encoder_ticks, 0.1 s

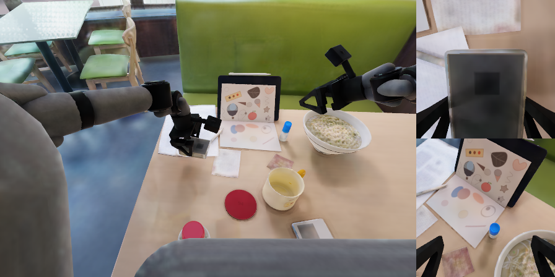R joints -4 45 18 -136 28 71 -39, 553 -238 230, 63 44 -64, 57 -82 0, 89. L joints -54 41 -65 -93 -5 23 -65, 511 112 72, -5 -21 -98, -97 24 0, 69. Torso joints 579. Base. Camera 64 60 565, 70 0 -72, 0 -100 0
2001,2555,2248,502,2370,2859,1604,89,1429,2518,1312,989,1995,2305,1303,69,579,0,0,2048

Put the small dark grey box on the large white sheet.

2001,2555,2248,502,2370,2859,1604,89,1449,2456,1382,1140,1963,2256,1273,28,579,0,0,2048
